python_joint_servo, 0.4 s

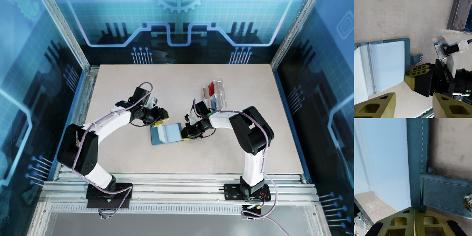R joints 31 112 57 -17 -40 26, 262 -21 12, -13 68 -72, 14 -71 -69, 0. L joints -25 92 60 -28 30 -48, 305 69 120, 17 -63 -75, 18 -73 66, 37. Camera -159 -6 953, 50 1 -87, 1 -100 -1
right.servo_j([0.535, 1.959, 0.998, -0.297, -0.697, 0.459])
right.gripper.move(0.000)
left.servo_j([-0.443, 1.598, 1.042, -0.482, 0.530, -0.842])
left.gripper.move(0.037)

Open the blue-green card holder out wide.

right.servo_j([0.537, 1.970, 1.008, -0.322, -0.687, 0.446])
left.servo_j([-0.300, 1.534, 0.888, -0.518, 0.597, -0.672])
left.gripper.move(0.036)
